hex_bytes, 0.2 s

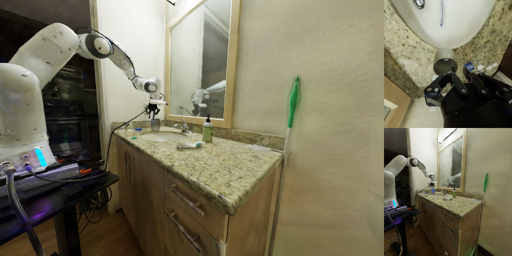R -374 77 1136, -20 96 17, -83 -8 -56, 33. Camera 202, 0 14 99, 100 -3 0

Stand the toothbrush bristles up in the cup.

8227F987D8008008009F4
